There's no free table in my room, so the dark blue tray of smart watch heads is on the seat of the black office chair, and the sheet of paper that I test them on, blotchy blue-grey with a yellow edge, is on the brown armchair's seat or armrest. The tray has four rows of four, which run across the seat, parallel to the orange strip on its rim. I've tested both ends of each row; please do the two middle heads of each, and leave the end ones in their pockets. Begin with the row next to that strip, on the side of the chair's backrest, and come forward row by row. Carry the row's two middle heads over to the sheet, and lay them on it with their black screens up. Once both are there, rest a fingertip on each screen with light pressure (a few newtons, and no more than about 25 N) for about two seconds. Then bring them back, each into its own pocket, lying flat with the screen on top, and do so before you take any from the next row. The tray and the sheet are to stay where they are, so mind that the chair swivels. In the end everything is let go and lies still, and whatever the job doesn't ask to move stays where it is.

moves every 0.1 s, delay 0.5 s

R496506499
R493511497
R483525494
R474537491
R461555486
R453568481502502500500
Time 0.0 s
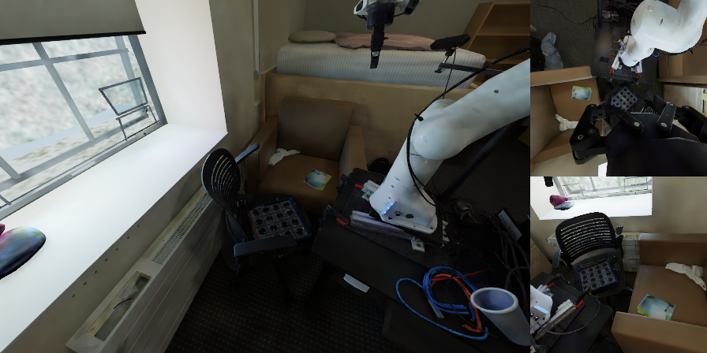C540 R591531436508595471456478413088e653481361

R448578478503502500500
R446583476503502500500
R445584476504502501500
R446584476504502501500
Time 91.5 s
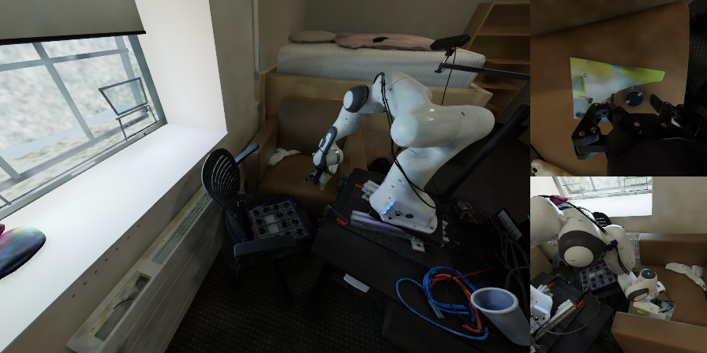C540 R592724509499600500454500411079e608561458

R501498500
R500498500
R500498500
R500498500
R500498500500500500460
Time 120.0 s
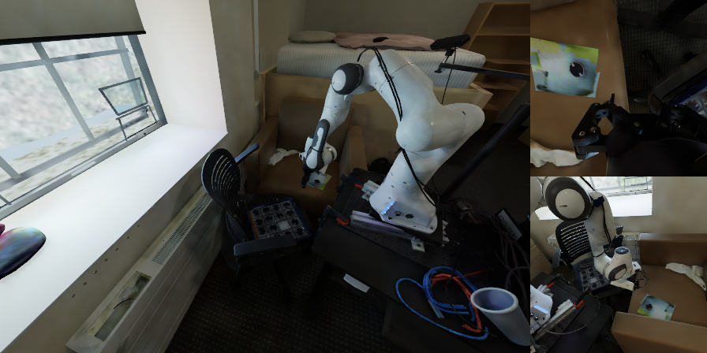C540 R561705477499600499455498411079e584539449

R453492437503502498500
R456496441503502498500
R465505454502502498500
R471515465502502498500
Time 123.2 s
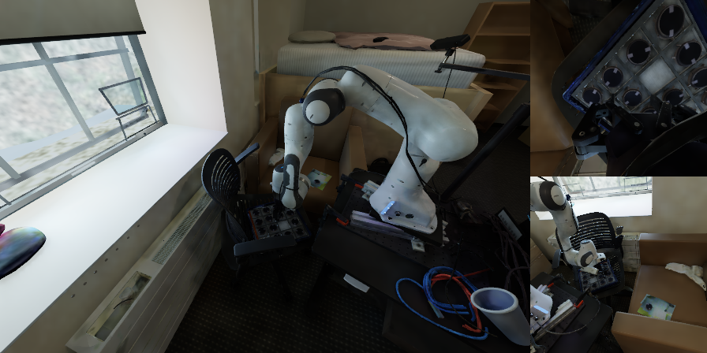C540 R520714425504600501454502411079e545546409

R499500501500500500460
R499500501500500500461
R500500501500500500471
R500501501500500500481
R500498501500500500482
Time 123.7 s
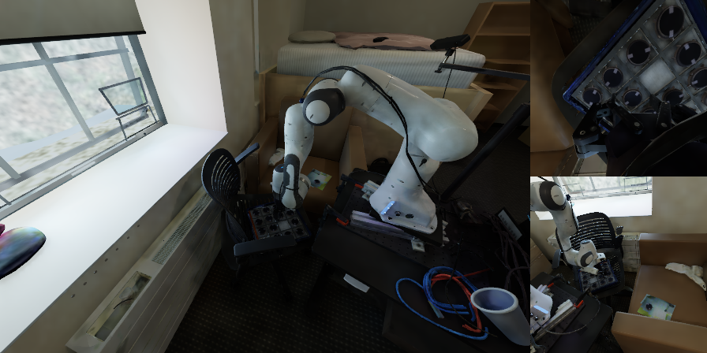C540 R520714425504600501454503411071e545546409

R500495501500500500482
R500486502500500500482
R501479502
R508468511
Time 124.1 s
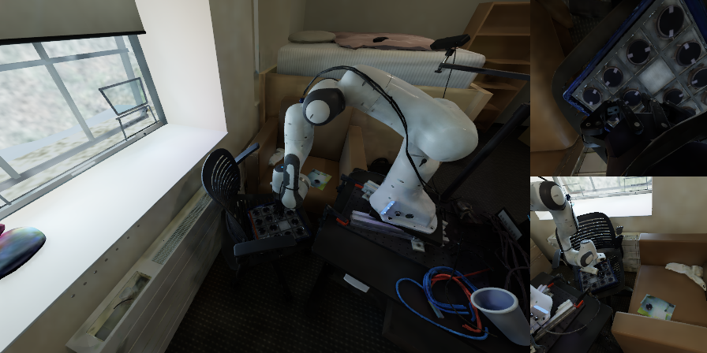C540 R520714425504600501454502411045e545546409

R515460520
R530460539
R542462555
R552472567
R557481573498499501490
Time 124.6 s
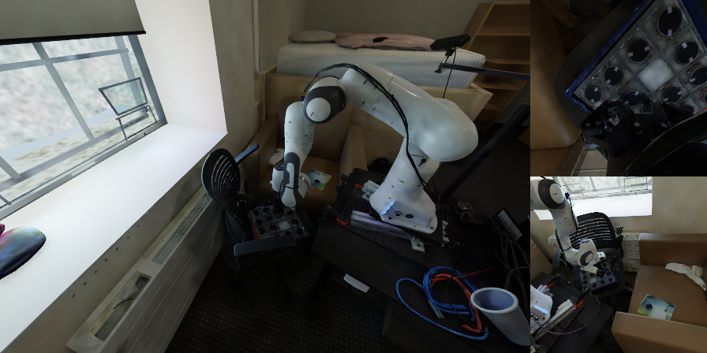C540 R519712426503600501454503411045e546543410

R557489575
R555495574
R552498573
R548500574
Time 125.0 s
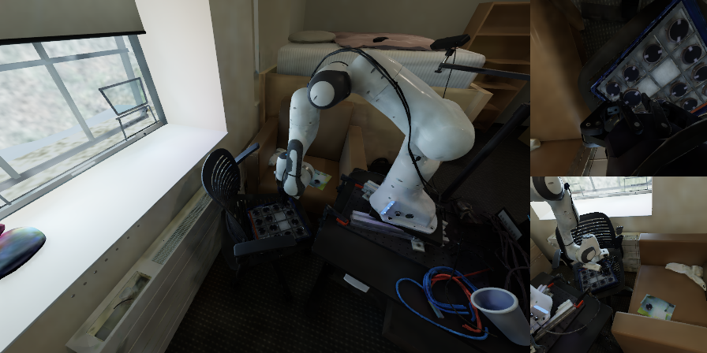C540 R526702438503600502453504412045e551535416

R545501576499498502490
R544502579499498503490
R543504580499498503490
R543508580499498503490
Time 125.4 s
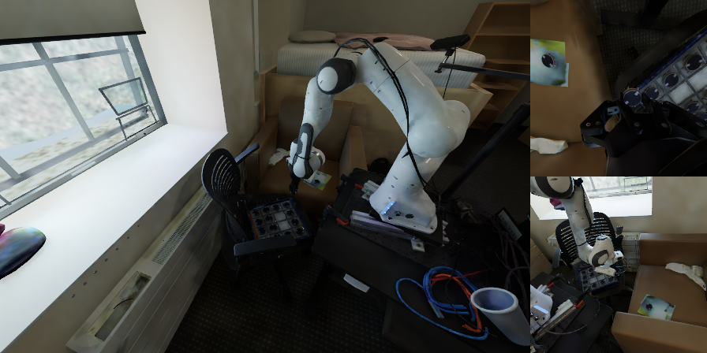C540 R545698461503600501452503412045e566531433

R542517580500498503490
R540526580500498503490
R534541572500498503490
R528553565501498503490
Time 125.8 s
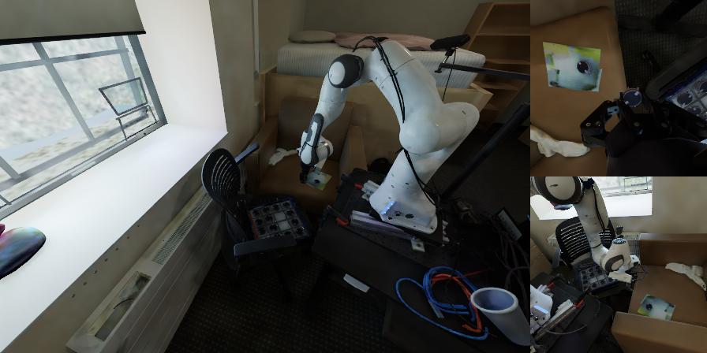C540 R562696484503600501452502412045e582531445

R516562549
R507566536
R498561523
R493554516
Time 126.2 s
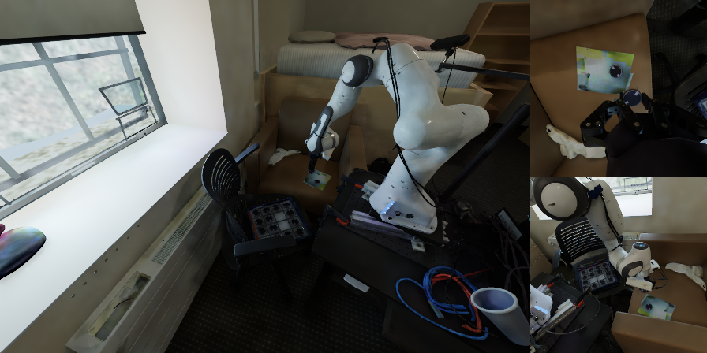C540 R578696507502600500452501412045e598535453

R492543513
R493535511
R495527510
R495523508
